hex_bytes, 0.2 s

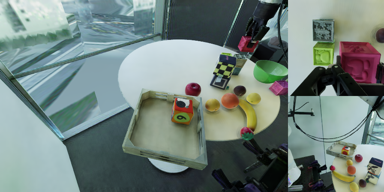R 499 301 644, 1 100 -1, -16 0 -99, 50. Camera 518, 0 72 69, 100 0 0

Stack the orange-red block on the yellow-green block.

7BE7788607F280481DE36
